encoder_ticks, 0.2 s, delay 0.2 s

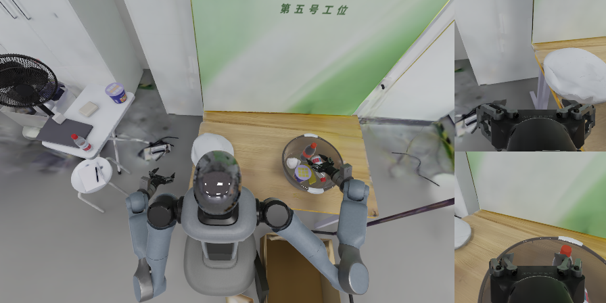R joints -126 41 98 108 53 -21 -47, 357 -502 268, 79 33 -52, 39 -92 1, 77. L joints 108 -80 -73 -135 -15 34 44, 305 328 143, 79 -23 -57, -26 -96 2, 103. Camera -176 -24 1310, 47 0 -88, 3 -100 2
609,2518,3165,3281,2646,1805,1518,77,3280,1136,1222,514,1878,2431,2547,103

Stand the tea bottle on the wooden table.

704,2382,3001,3055,2682,1930,1530,67,3280,1136,1222,514,1878,2431,2547,103
